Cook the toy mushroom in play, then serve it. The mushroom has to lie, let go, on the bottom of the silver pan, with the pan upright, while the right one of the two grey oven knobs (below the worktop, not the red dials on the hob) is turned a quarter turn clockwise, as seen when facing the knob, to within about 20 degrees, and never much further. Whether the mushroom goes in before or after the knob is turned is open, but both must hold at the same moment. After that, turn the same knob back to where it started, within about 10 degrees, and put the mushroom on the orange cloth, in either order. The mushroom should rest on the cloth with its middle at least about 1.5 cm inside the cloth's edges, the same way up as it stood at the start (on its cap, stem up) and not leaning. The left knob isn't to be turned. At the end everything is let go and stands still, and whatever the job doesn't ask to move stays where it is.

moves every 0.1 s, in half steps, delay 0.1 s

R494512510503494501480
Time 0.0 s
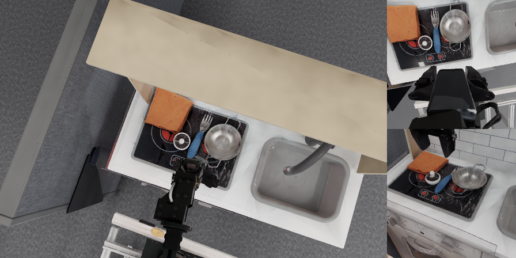C583 R500688249515598511411508546056

R489522519504490503480
R479542526504484503489
R473554536506480504500
R477546525502484504500
R479546524502484504500
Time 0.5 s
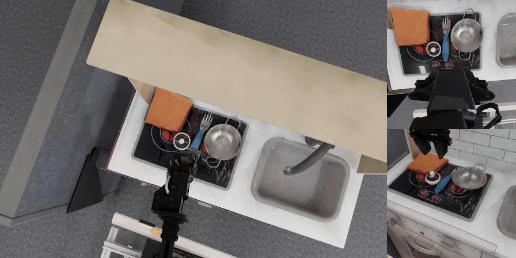C583 R496696257513597519407505536037

R478550531504482504500
R476554528503482505500
R484538517500488504500
R490532512499492503500
R491530513501494502500
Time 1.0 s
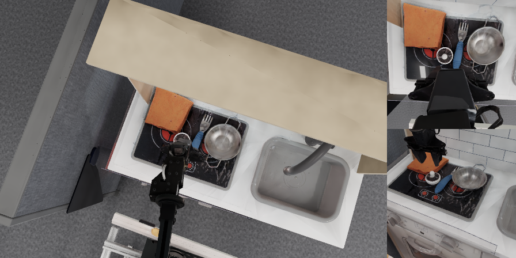C583 R492704263508596525403502524037

R492532511
R493526508499496503500
R496522506
R497518504498496501500
R497516504
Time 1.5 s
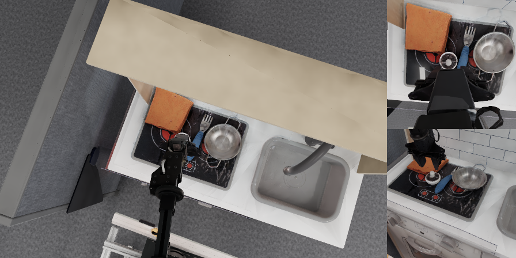C583 R491710266507596527402501520037

R496518504499498503500
R496518504499498503500
R499512503
R500506500
hold
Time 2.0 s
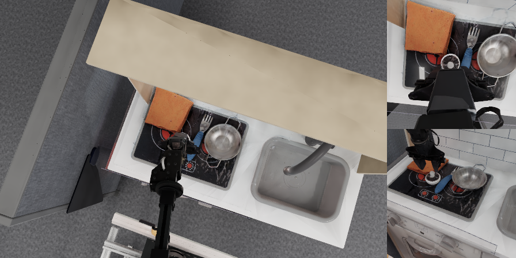C583 R490713267506596527402501518037

hold
hold
R502516504
R504528507
R504536507
R503536505
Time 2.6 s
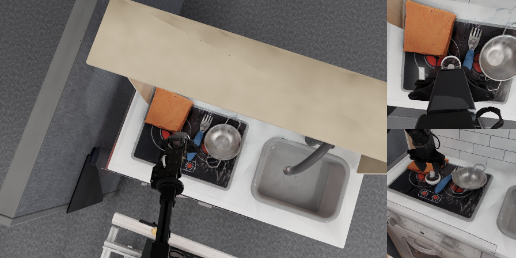C583 R490716268505596527402500518037

R504528503
R504520503
R503510501498500501463
R502504499500500500463
R503500501500500500478
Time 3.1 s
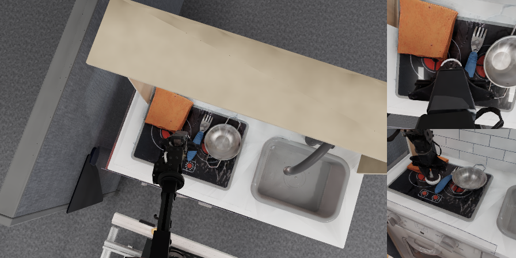C583 R490721269505596527402500517019

R502500499500502500486
R504500498500502500486
R504500498500502500486
R502480499
R502460499
R500448500
R502438504
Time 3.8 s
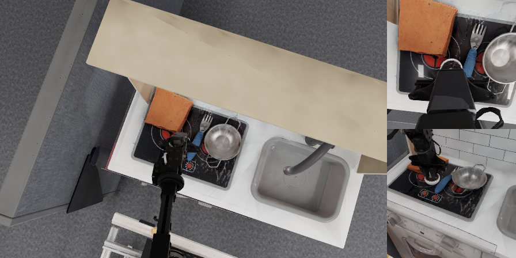C583 R490718267505597524402501517015

R502448508
R502460508
R501476506
R503484505
R502492504
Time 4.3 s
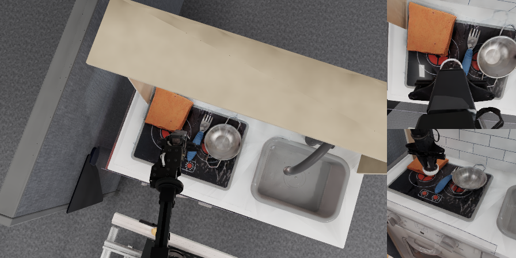C583 R489711268505597525402501518015

R501492502
R502492504
R502492504
R502494504
R501494502
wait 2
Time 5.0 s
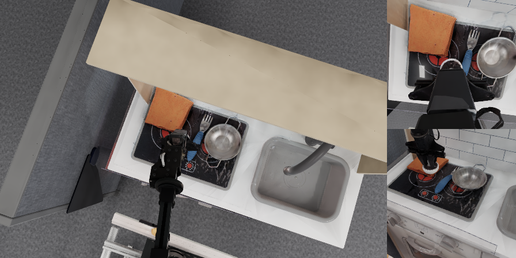C583 R489710268505597526402501518015

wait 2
R515496499
R530494498
R555492497500508500490
R568492497500512500490
R550494497501510502490
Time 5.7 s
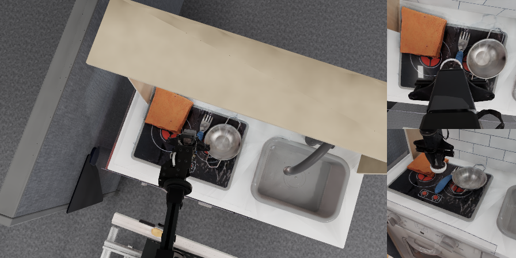C583 R499708268507596526402501520015

R552500496499514503490
R563504495498516501490
R561504496500516500490
R553524494498514501490
R546534497496512502490
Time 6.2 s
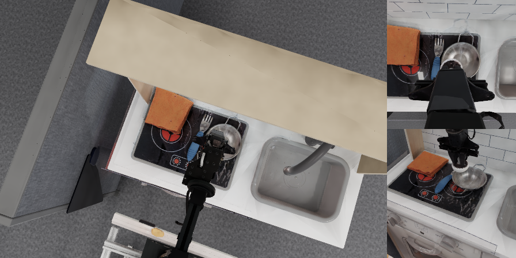C583 R512708267509596525405501531015

R535532498498510501490
R518532500
R507534501
R501538497
R501534497
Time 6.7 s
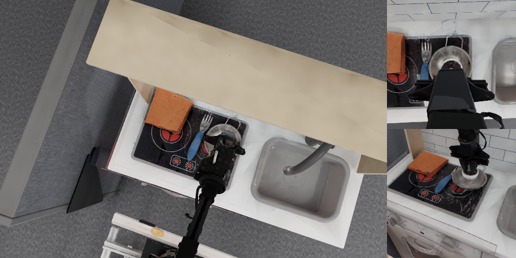C583 R518713268511596526406501535015

R499528494
R499526494
R500526496
R499526494
R497526495
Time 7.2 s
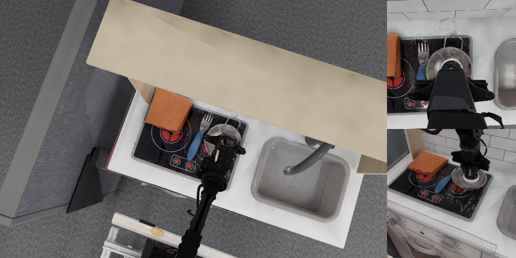C583 R518717268511596526406501535015

R497520495
R499514494
R497512495
R497510495
R497510495
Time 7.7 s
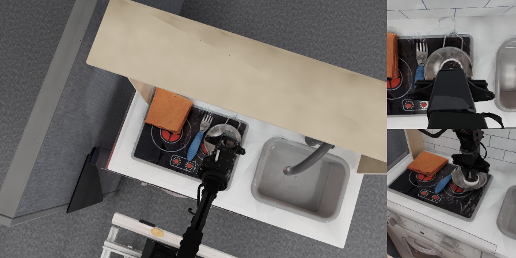C583 R518719268511596526406501535015

R497510495
R498508496
R498504496
hold
hold
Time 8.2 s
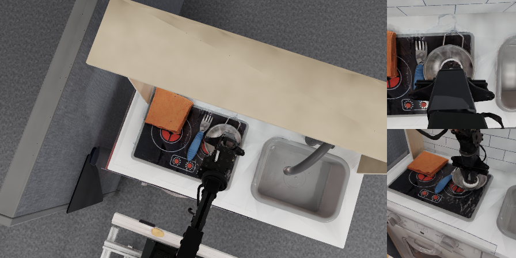C583 R518720268510596525406501535015

hold
hold
R500500500501502502514
R500500500500502500514
R500500500500500500512
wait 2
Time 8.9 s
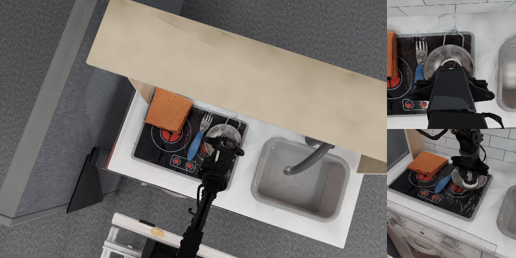C583 R518720268510596525407500536028

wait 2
R498482496
R497464490
R490448471
R487432455503500496500
R484450441505500493528
R480474434505498493528
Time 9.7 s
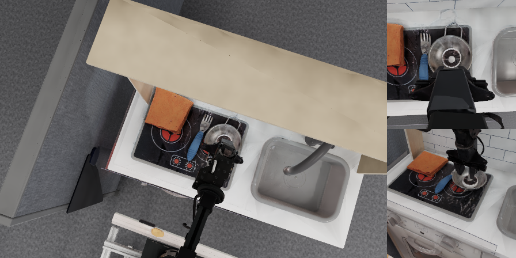C583 R515710260510596526406500535040

R480488429504498494516
R483490430504498491500
R483490430504496491500
R480494429504496491500
R489492456505498493500
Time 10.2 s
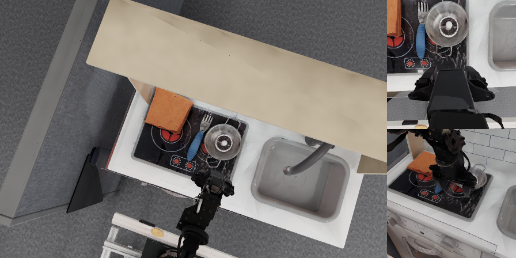C583 R509710242515595528406505534056

R489494456505498493500
R485496443505498493500
R481498431505498493500
R484514437505498493500
R485530443505498493500
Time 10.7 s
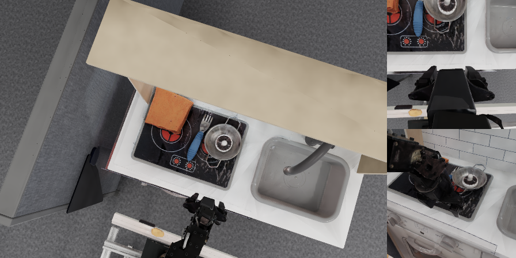C583 R506711228519593531406508532056

R489526461
R496538484
R501558497
R497574490
R495578489495500503500
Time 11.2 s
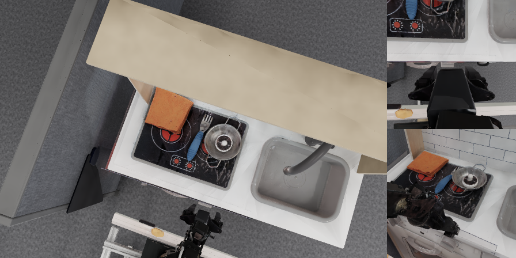C583 R505722223523590536405512530056

R495578494496502504500
R495574494492500506500
R494556492493500508500
R496544496496500509500
R500540500500500509500
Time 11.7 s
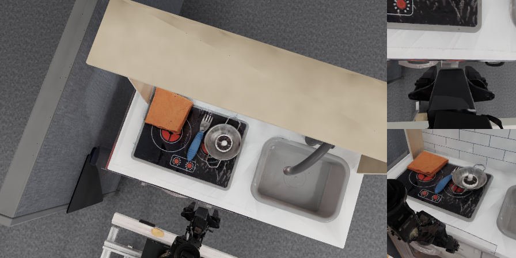C583 R505736223521591535405510530056

R503536501501502511500
R503530501500504509500
R506522508501504506500
R506518508
R506516508502502504500
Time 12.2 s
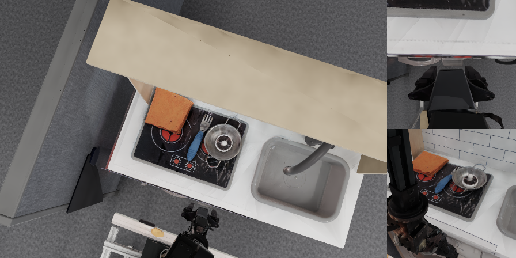C583 R504743222514593535405503530056

R506516508503502505500
R506516508
R505514506
R505508506
R506502508
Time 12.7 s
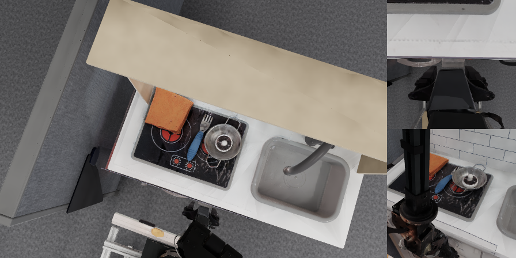C583 R504746223511593535405500530056

R506500508
R505500506
R505502506
R505500506
R502500504
hold
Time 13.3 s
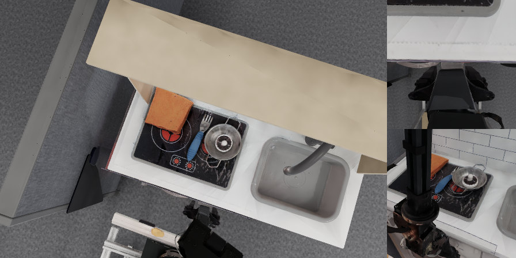C583 R505747223511593536405500530056

hold
R502502504501500502491
R504502504501500502491
R503502501501500502460
R502500499500502500460
R501500497498502501461
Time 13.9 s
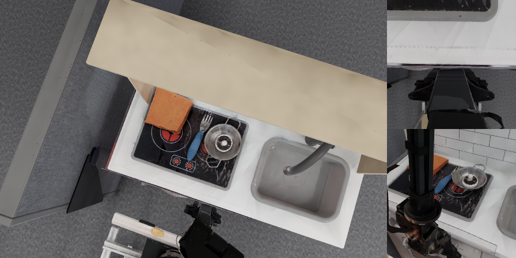C583 R505747224512592537405500530041

R499502498498500501461
R499502498500502500461
R497502495504502516490
R494502492510500533490
R499502494512504537490
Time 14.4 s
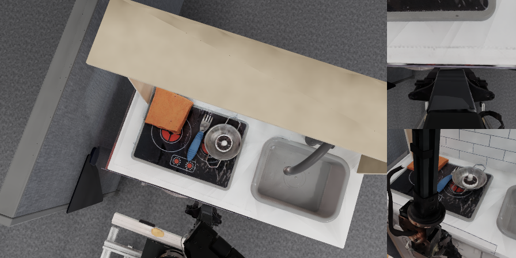C583 R505746225505592540405492530041

R499502494510504538490
R498500496510502538490
R496500497510502538490
R497500499512502537490
R496500500513502538490
